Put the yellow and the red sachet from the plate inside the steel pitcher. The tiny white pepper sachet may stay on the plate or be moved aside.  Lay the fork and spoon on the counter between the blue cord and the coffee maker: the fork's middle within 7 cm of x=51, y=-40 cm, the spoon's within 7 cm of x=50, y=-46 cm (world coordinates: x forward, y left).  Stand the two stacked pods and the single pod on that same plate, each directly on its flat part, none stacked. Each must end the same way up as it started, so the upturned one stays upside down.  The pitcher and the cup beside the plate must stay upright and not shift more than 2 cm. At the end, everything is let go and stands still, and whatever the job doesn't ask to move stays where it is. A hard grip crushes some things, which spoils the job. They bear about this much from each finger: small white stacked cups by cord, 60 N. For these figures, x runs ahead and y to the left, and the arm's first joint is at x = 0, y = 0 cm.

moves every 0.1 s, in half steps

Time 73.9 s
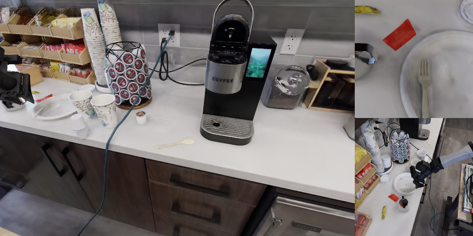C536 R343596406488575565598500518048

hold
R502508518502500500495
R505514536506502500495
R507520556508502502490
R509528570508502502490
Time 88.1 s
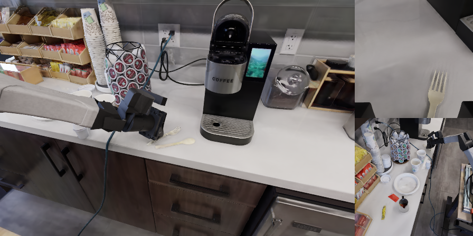C536 R483611375543554572584505446029

R472418515526442480500
R474418516526442480500
R472420513528442481500
R474424514528442481500
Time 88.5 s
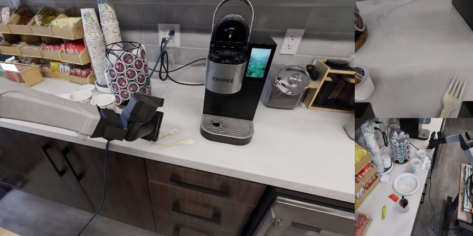C536 R479609375524545586595507470029

R472432511528442483500
R472442509528444485500
R474448510528444487500
R478454510528444489500
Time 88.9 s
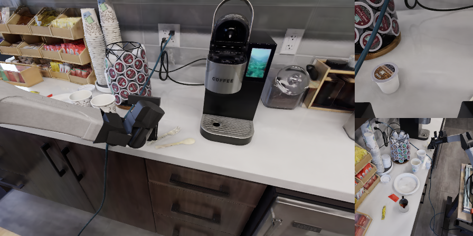C536 R474606374501535594599509495029

R476458508528444489500
R478458508530446487500
R484454508530452483500
R492450510530460479500
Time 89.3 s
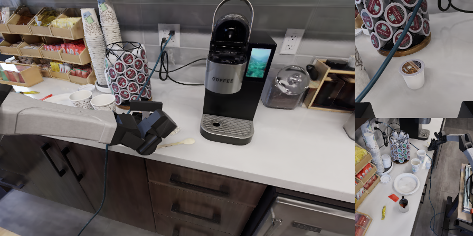C536 R468607373477527593597517519029

R498450510530468475500
R504452512529476473500
R504456518522484474500
R504460522518490476500
